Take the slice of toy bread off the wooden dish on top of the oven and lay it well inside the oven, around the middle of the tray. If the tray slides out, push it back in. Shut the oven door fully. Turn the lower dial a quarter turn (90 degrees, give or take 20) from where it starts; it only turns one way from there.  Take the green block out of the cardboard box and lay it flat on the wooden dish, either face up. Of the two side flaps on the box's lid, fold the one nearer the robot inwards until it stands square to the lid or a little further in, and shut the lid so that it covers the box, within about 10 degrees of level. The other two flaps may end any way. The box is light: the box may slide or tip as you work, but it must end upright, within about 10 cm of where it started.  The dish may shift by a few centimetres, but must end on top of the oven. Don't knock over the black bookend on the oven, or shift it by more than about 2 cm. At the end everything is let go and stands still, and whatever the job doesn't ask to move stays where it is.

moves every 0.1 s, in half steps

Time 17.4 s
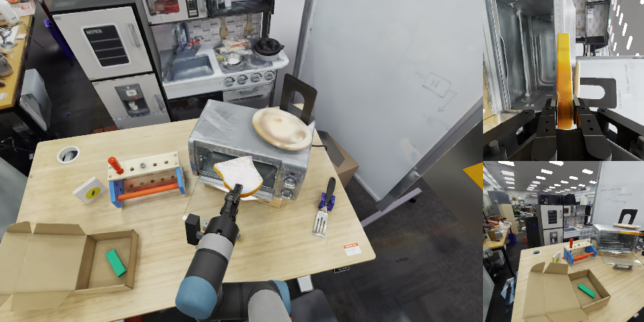C557 R500661332527527593508404525016

R485546507475500507490
R488546512475500507490
R491542520479500506490
R495540525483500505490
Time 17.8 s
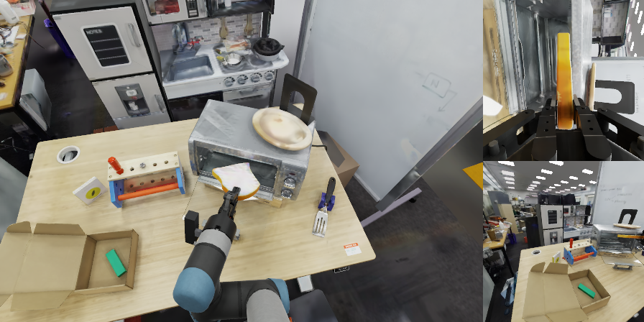C557 R499666333526537589510407535016

R496534531489500504490
R498532535492500503490
R501530538
R502530542
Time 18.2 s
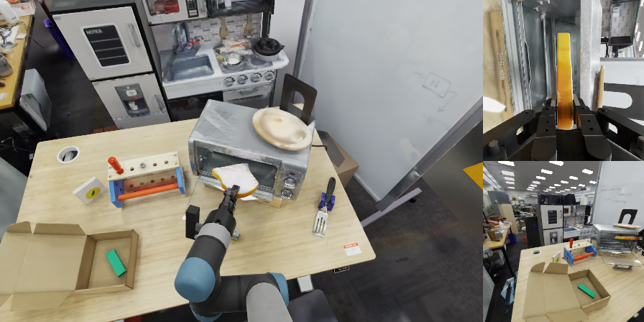C557 R498670337525541588511409539016

R504530544
R504528542
R504528542
R504528544
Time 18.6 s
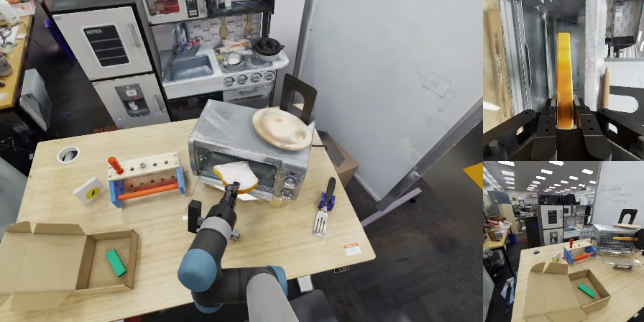C557 R499673341525541588512409539016

R504528544
R504528544
R504528542
R504528542
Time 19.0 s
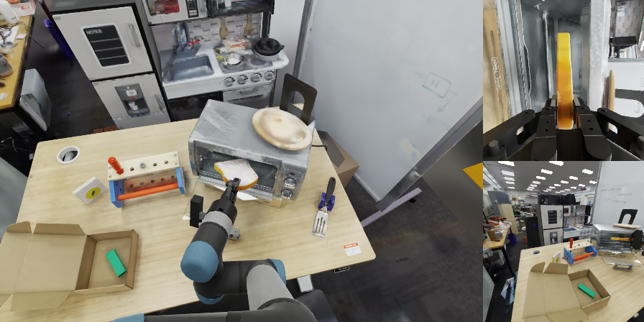C557 R499677346525541588512409539016

R506528542
R506528542
R506528544
R504528544
